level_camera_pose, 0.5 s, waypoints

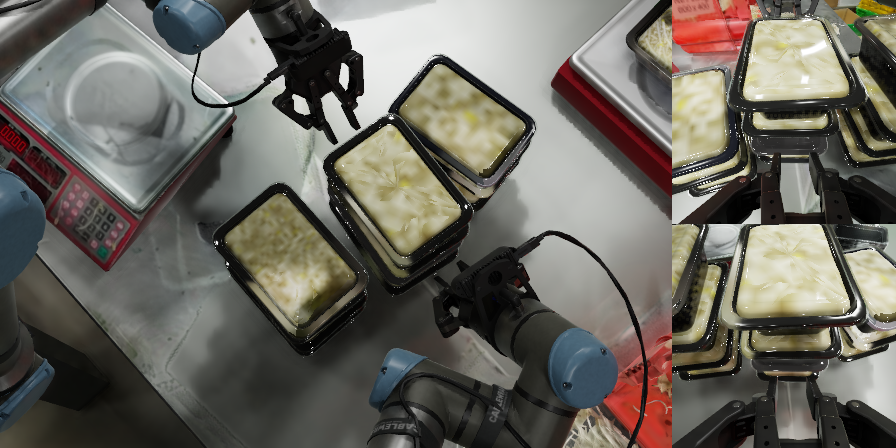R 157 1331 271, -35 78 52, 82 0 57, 33. L 8 1330 483, 40 71 -58, -82 0 -57, 33. Camera 1519, 0 97 25, 100 0 0
R539833318465578552582500557033 L502832371540571442418500443033

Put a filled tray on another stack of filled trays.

R534841325465578552582500557034 L507840363540571442417500444033
